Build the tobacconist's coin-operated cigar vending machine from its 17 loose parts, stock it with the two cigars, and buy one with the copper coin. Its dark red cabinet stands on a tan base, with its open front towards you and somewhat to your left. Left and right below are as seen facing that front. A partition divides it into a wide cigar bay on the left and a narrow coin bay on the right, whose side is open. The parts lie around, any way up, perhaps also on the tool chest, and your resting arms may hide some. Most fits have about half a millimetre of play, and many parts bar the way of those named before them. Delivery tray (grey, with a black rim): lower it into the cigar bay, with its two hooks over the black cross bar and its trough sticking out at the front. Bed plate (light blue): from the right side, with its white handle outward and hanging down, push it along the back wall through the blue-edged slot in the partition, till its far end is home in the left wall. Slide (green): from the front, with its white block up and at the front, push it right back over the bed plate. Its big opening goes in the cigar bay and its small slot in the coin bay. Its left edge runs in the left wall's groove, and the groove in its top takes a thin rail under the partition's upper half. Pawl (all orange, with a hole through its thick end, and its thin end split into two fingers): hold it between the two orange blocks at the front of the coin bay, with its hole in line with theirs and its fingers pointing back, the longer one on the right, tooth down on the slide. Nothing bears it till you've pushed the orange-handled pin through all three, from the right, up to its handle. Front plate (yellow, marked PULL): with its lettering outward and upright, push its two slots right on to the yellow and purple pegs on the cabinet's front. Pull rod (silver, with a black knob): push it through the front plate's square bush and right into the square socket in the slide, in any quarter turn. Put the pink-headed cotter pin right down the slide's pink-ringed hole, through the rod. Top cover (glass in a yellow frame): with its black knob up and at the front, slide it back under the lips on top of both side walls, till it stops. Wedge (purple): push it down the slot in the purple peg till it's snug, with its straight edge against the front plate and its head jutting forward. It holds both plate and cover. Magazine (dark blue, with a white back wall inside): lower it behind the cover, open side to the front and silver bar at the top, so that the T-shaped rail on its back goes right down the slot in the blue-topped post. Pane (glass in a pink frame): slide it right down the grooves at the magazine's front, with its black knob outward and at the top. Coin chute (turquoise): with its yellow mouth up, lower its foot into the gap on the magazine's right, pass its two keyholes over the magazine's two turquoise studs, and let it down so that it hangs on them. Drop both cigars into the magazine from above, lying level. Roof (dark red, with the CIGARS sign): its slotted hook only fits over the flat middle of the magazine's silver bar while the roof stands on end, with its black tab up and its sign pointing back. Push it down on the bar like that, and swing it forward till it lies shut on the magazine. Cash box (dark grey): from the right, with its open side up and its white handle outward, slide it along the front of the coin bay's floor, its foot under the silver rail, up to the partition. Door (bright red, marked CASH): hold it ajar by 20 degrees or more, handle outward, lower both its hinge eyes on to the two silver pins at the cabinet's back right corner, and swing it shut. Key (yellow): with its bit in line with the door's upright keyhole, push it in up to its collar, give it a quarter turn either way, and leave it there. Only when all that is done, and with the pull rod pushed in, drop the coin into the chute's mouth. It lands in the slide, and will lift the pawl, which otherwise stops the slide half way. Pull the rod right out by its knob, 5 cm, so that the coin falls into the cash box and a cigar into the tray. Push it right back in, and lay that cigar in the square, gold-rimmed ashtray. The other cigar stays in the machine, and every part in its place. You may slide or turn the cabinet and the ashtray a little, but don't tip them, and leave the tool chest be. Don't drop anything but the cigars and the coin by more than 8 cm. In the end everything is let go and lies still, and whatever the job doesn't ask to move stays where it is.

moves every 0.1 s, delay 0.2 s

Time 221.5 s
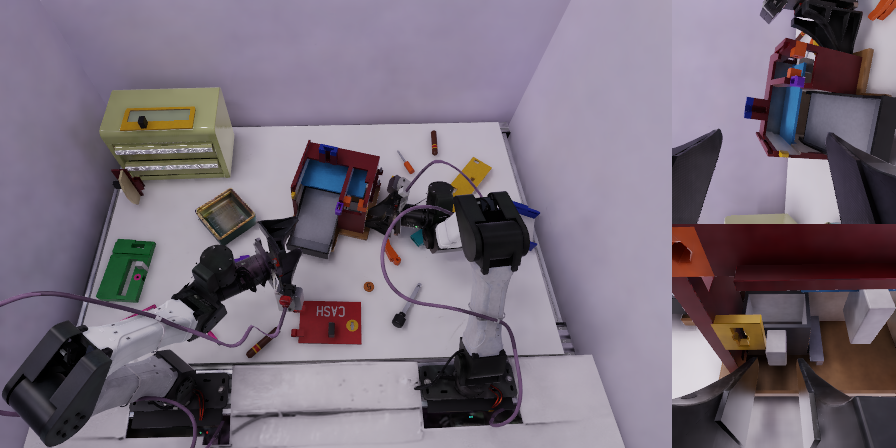C560 R528730390404514526526500597033 L492691355586511549506595468086

hold
hold
hold
hold
hold
hold
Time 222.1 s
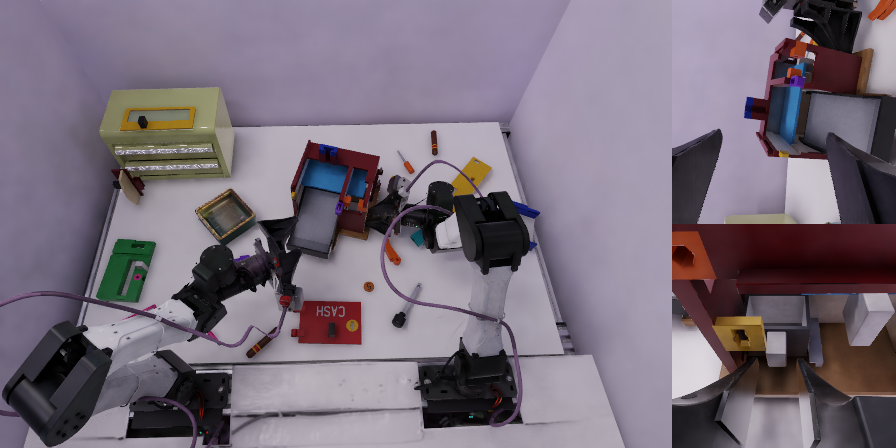C560 R527730390404513525526500597033 L492691355586511549506595468086

hold
hold
R506501497 L493500502497495497460
R512501495499500499500 L487501505494490494460
R517501492498499499500 L479501507491484491460
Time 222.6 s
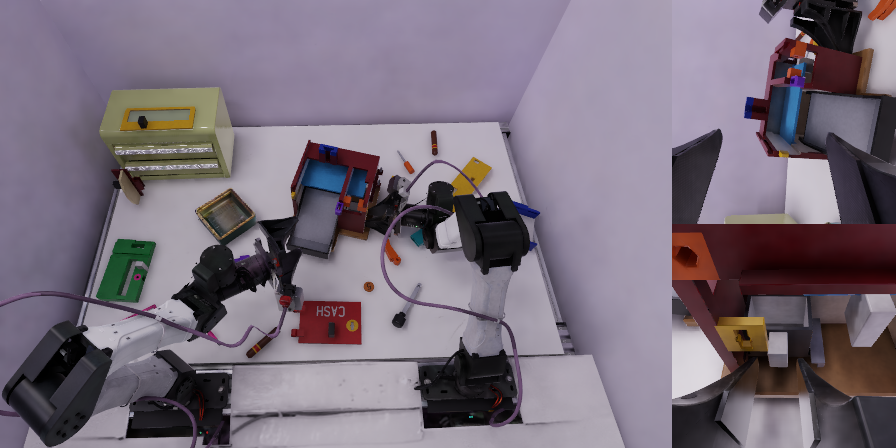C560 R527730390404513525525500597033 L492691355586511549506595468081

R520501490 L473502508489480489487
R520502488496500499540 L468506508487478488491
R518504487495500500540 L467509508485477487500
R517504487492501500540 L467513507484477487500
R516502488490503501517 L466516507484476487500
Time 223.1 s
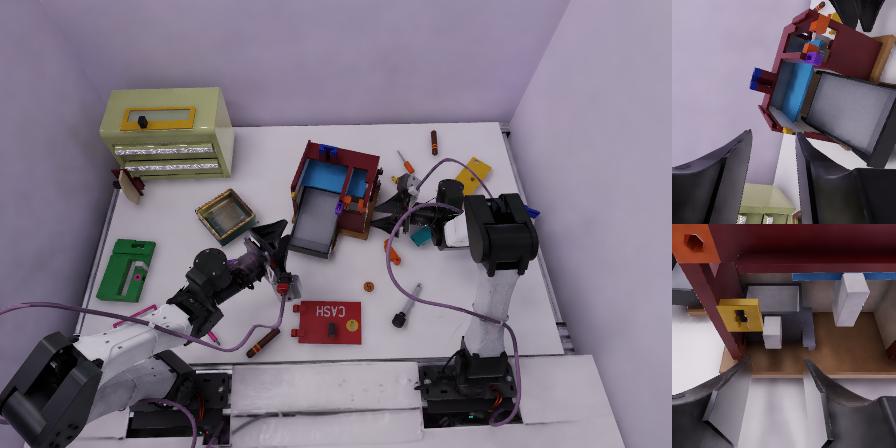C560 R533728390404513525526501597056 L485688358577506563522591464036

R515500489486504501513 L465520506483476488500
R514498490483506502500 L465522505483476488500
R513496491479507503500 L464522505483476487500
R513494491476509504500 L463523505484476487500
R512492492473511505500 L463524504484476487500
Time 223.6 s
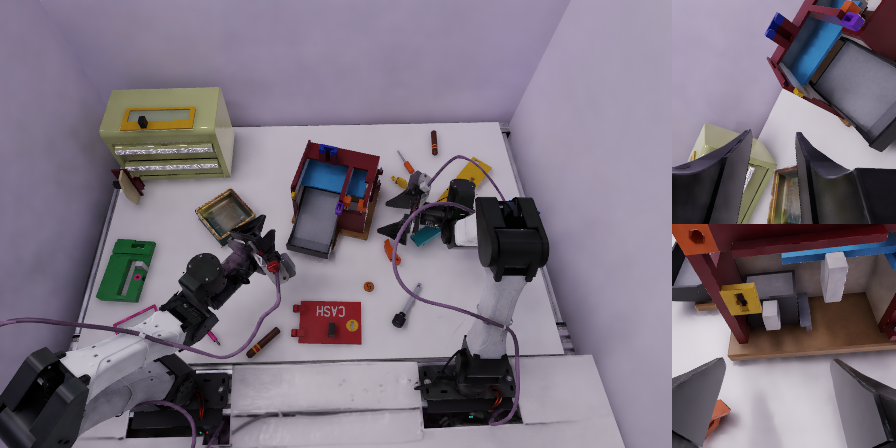C560 R539726389405514529530510595087 L474688362559504581547580462036

R512491493472513505500 L463524503484475487500
R512491494470515505500 L463524502485475487500
R512492495469516505500 L463521502486475487500
R511492494468516505500 L463519502487475486500
R510492494468517505500 L463516502488474486500
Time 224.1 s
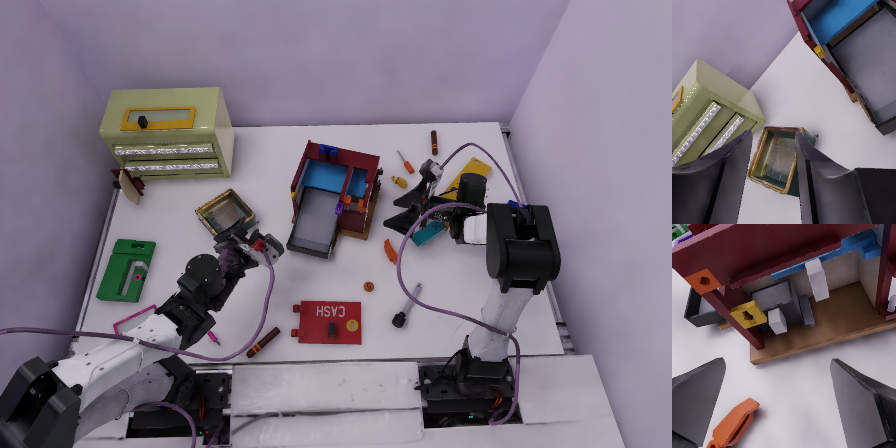C560 R543718388408516535538534586087 L464691364537509592568565466036

R509492494468517506500 L463513503489473485500
R509491494469518506500 L462511503490472485500
R509492494469518506500 L462513501490472486500
R509493494469518506500 L461515500490472486500
R508493494469518507500 L462518499490473487500
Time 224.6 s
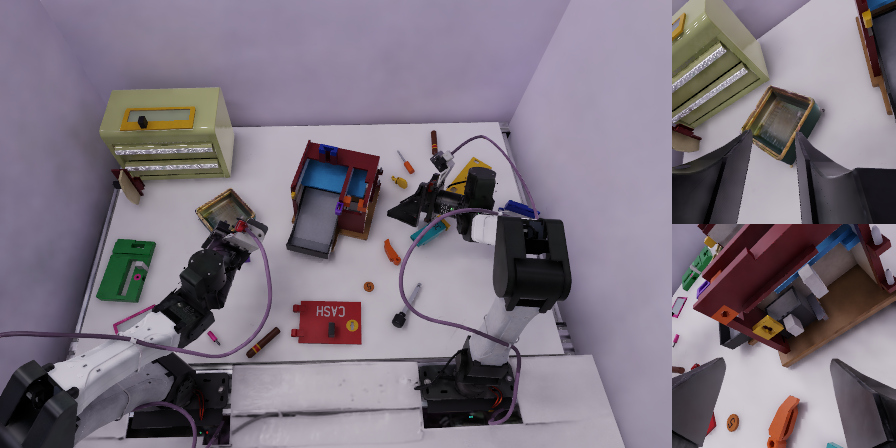C560 R545711386412521543546561565087 L453694365513516598585548481036

R508493494470519507500 L462519498490472487500
R508492495470519507500 L463520497490472488500
R509491495471519507500 L463520496491472488500
R509491495471519507500 L463519495492472488500
R509490496472520507500 L463520493492472488500
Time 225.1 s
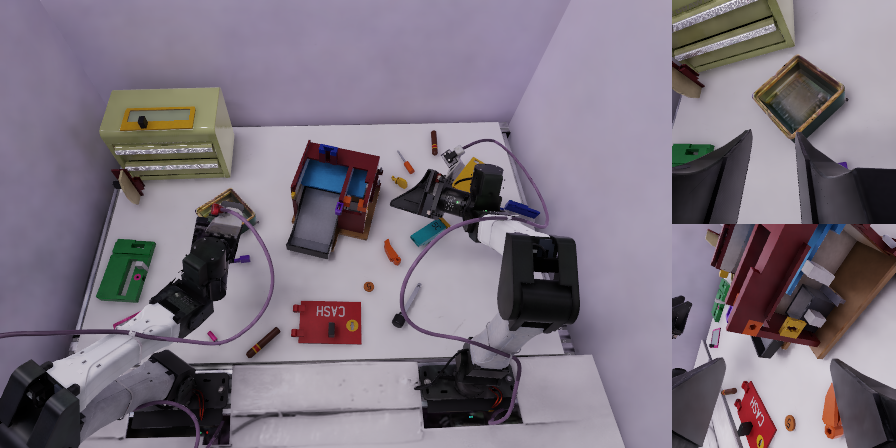C560 R546703384419528551548582532087 L441697366485526596595531506036

R509489497473520508500 L463520492492472488500
R509486498474520508500 L463519492493471489500
R510486499475520508500 L463520490493471489500
R510486499475520508500 L464521489493471490500
R511486498475521508500 L464520487493471490500
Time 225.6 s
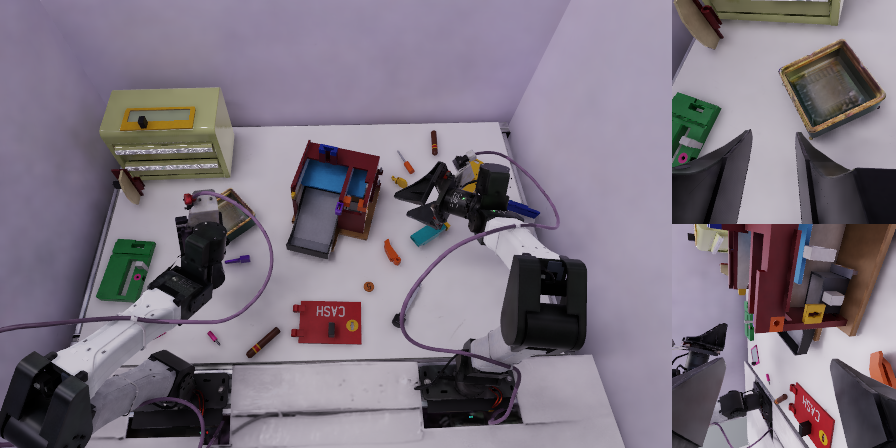C560 R547697381426536557542591497087 L431701366463536586593516533036

R510487497475521508500 L464519486493471490500
R511487497475521508500 L464519485493471491500
R511488497475521508500 L465519484494471491500
R509484499480518507500 L466520483493471492500
R508481500486516505500 L466519482493471492500
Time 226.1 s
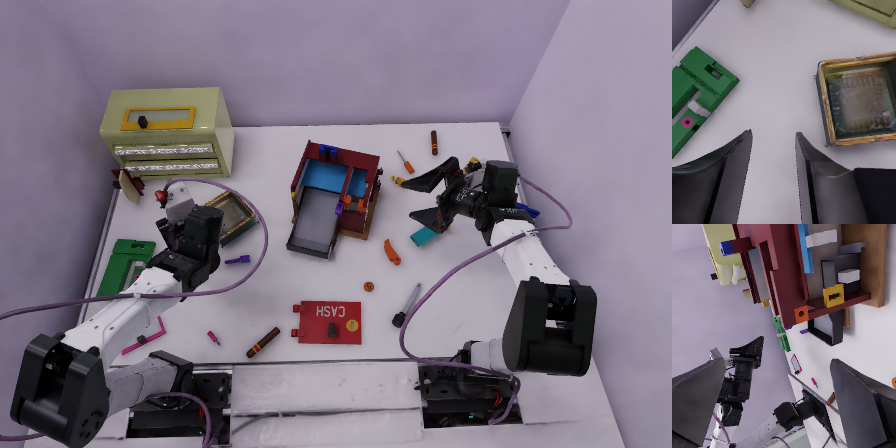C560 R549689378433543561528590467087 L421705365445547569580505560036

R507487502491512502500 L466518481494470492500
R506494503495508500500 L467517480494471493500
R505501504496505499500 L469517480494471493500
R504505504497504499500 L470516480493472493500
R504505504498503498500 L472517478493471493500
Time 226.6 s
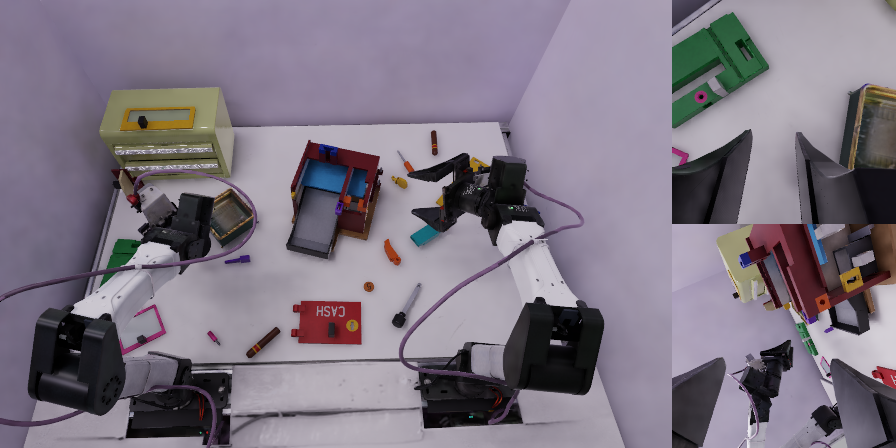C560 R550683377437546563518587455087 L411710364433557548557497582036

R504504505499503498500 L473518475492471492500
R503504504499502498500 L477519472491472491500
R503503503 L480520470490472490500
R501502502 L483516480493477491500
R501502502 L486514488495482493500
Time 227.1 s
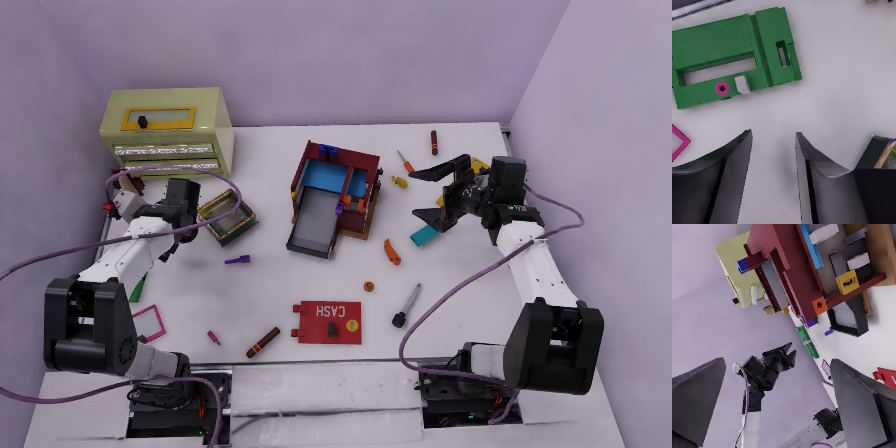C560 R551684378440547564518587453087 L402714361428565524526494596036

R500502501 L488511493497488496500
L490511489495492498500
L491512485494494499500
L491512483492495499500
L491513482492496500500
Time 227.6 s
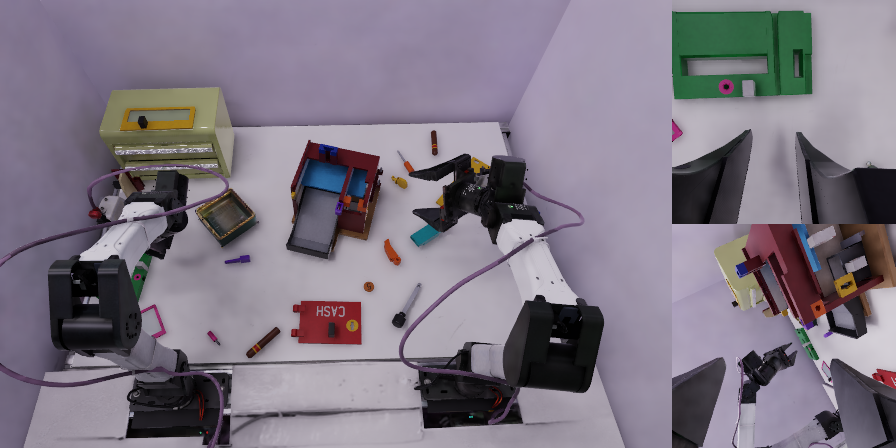C560 R551684379440548564518586452087 L399716362429570514511491599036

L491514481491497500500
L491514480491497500500
L492514480491497500500
L494514480491498500500
L496514481490499500500
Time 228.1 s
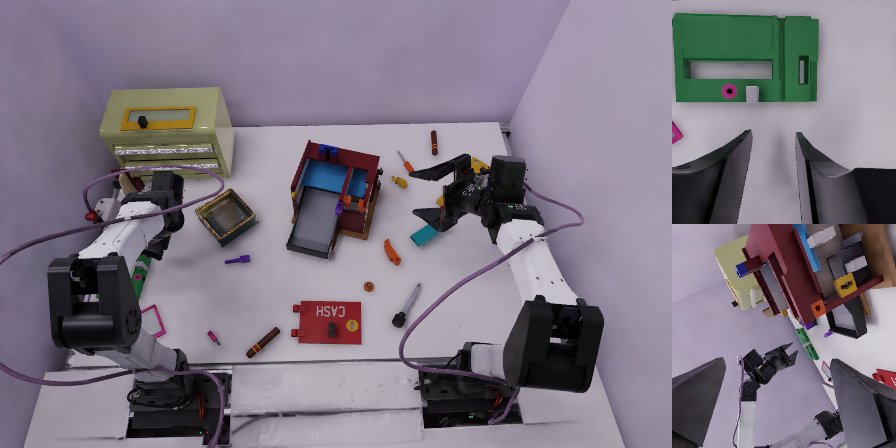C560 R551684379440548564518586452087 L397717361429570511507491599036

L496513481491499500500
L496513482491499500500
L496512482491499500500
L497510483492499500500
L498506487493500500500
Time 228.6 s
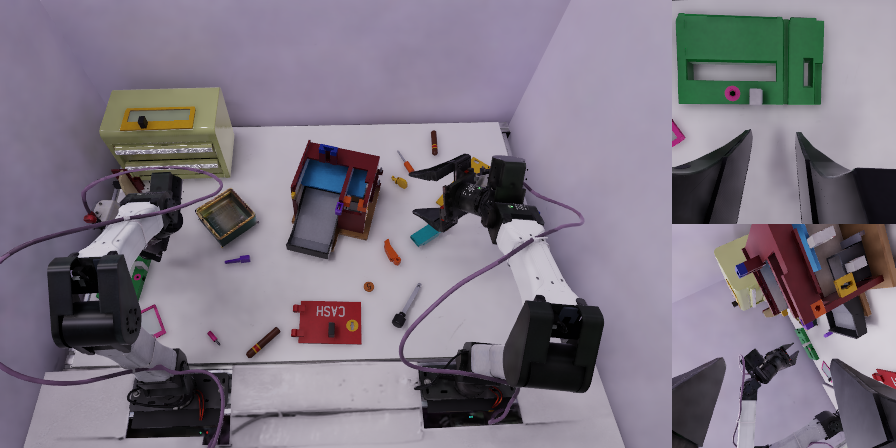C560 R551684379440548564518586452087 L396719360430570509506494600036

L499503491495500500500
L500500495
L500500497
hold
hold
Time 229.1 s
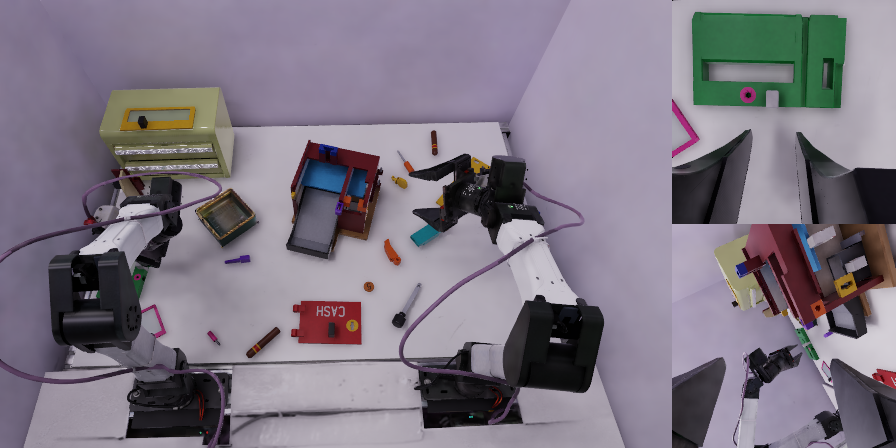C560 R551684379440548564518586452087 L396721357430571504506499600036

L500499502
L500499502
L500499502
L500498502
L500498502
L500498502
L500499502
L495505502
L490511502
L486516501501501500500
L485520500
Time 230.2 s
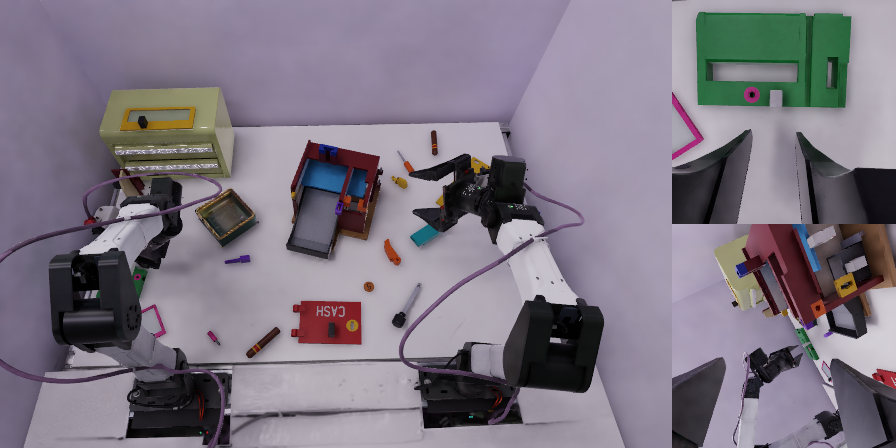C560 R551684379440548564518586452087 L395721356430571504506500600036

L488518501
L491514505503501500500
L493512506503501499500
L494512505503501499500
L494512503
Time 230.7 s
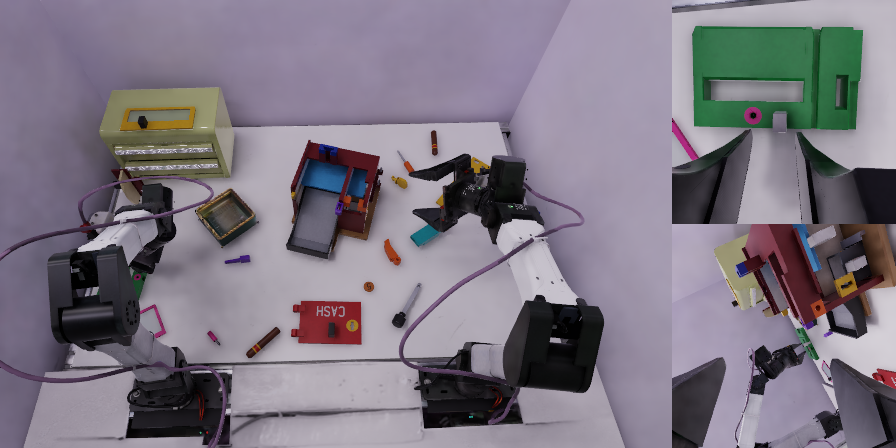C560 R551684379440548564518586452087 L390726356429570504506501600036

L494512502
L495511502
L495510503
L498508502
L499506502
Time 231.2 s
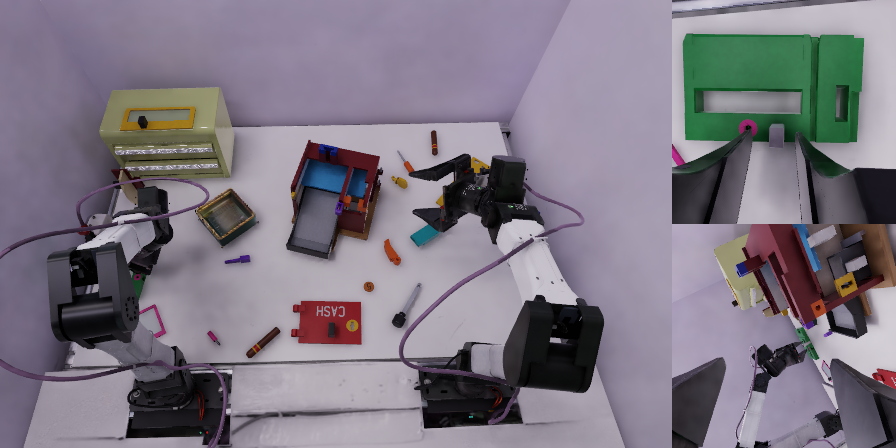C560 R551684378440548564518586452087 L388729356429570504507500600036

L501505501
L501505501
L501505500
L501505500
L501504500
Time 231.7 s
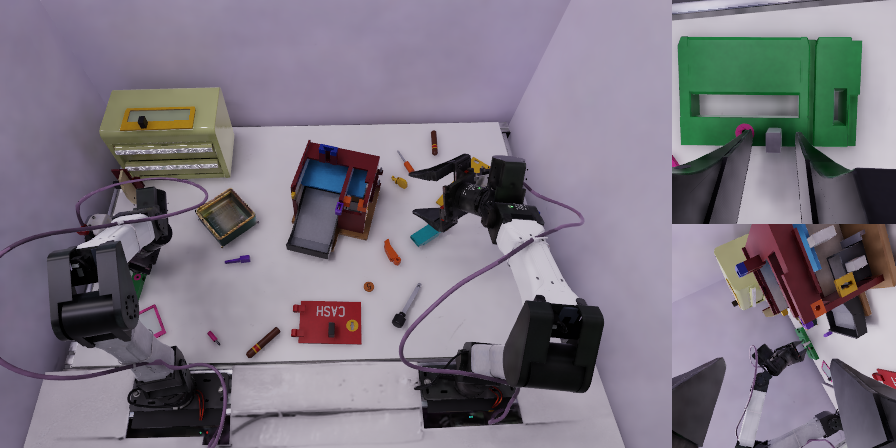C560 R551684378440548564518586452087 L387729357429570505507500600036

L500502500
hold
hold
L500500500500500500464
L500499500500500500464
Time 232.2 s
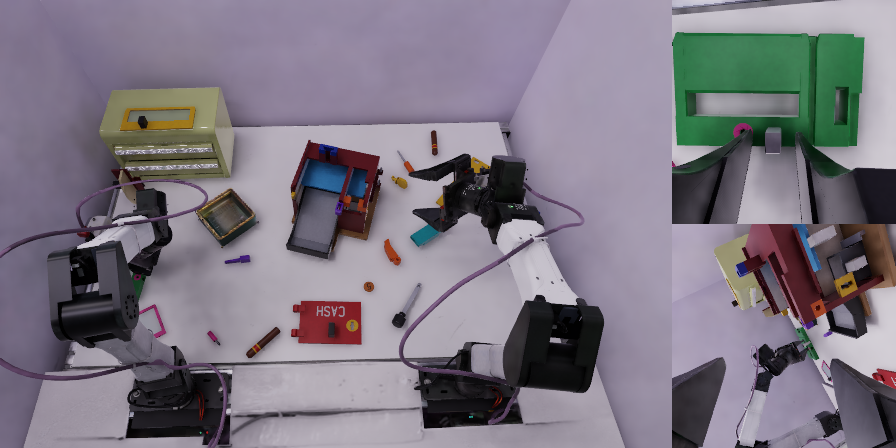C560 R551684378440548564518586452087 L388731357430571506507499600036

L500499500500500500476
L500500499500499500489
L500500499500499500489
L500499499500499500489
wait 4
L500496498499500500490
L500492497
L501489495498500500490
L501485495497500500490
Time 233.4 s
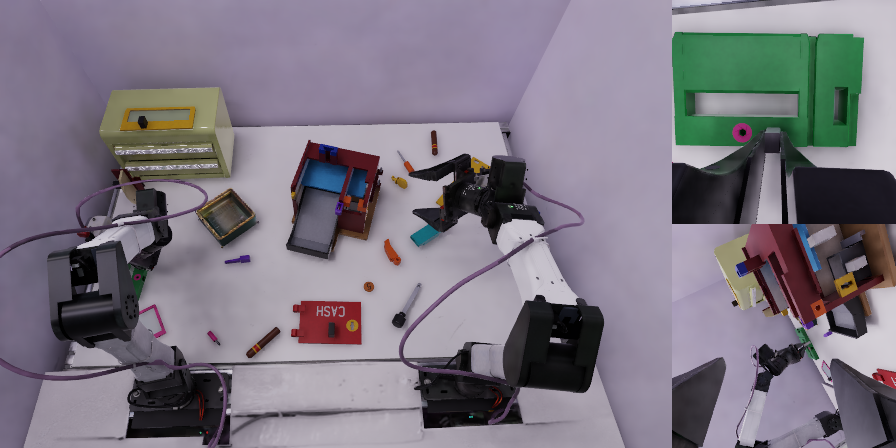C560 R551684378440548564518586452087 L388731357430571506507499600012

L501480496
L502476498498502500490
L505471502500505501490
L507467506502508501490
L514463509503513502490
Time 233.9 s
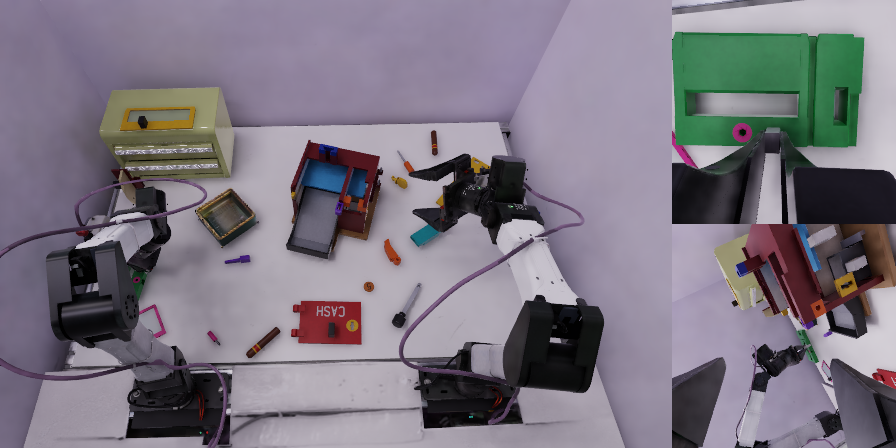C560 R551684378440548564518586452087 L389729354432573501507505600012

L519460512504517502490
L529459513504522502490
L535459513503525502490
L538460512503526502490
L540461511504527502490
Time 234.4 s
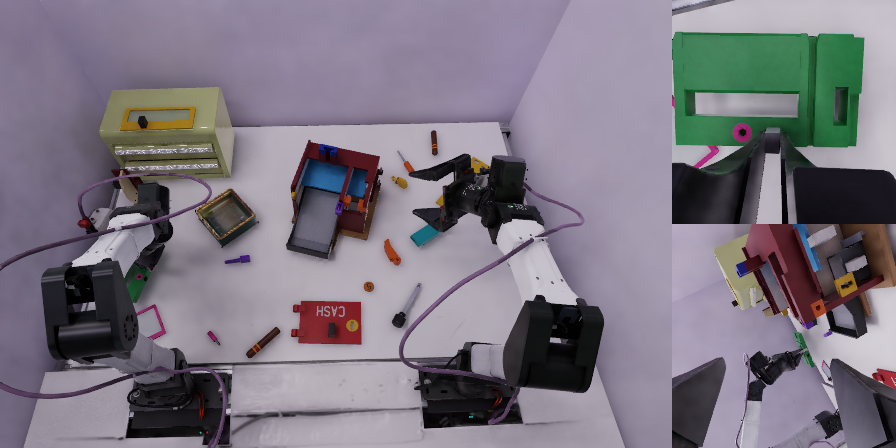C560 R551684378440548564518586452087 L396720354434575512523505597012

L530467510504521502490
L531468511505521502490
L533468511506522502490
L529471512506519502490
L535469514507521501490
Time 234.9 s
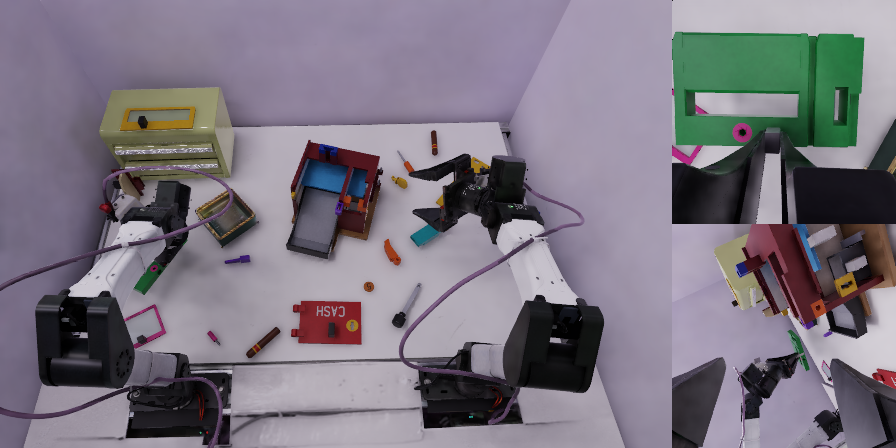C560 R551684378440548564518586452087 L408714355440575527545505589012

L537469514508522501490
L533472514507519501490
L539472515508521500490
L541473515509522500490
L536475514509519500490
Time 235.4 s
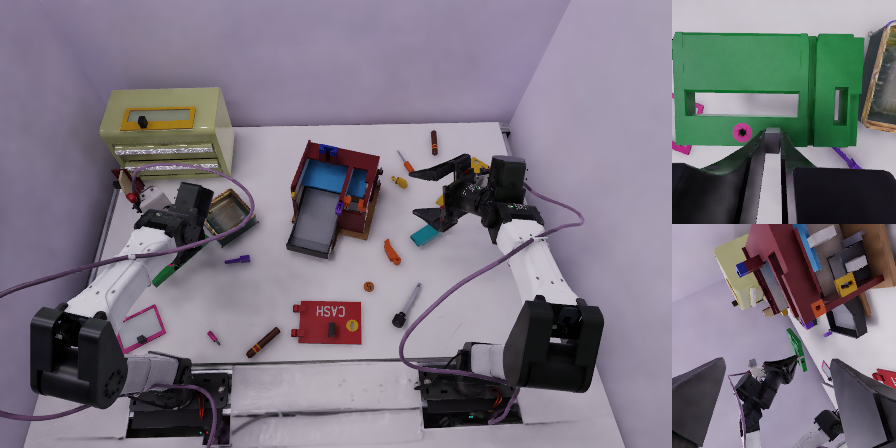C560 R551684378440548564518586452087 L422709357450576541567504574012

L542475514509521499490
L544476515509521499490
L540476516510519499490
L546477517510521498490
L548478518510522497490
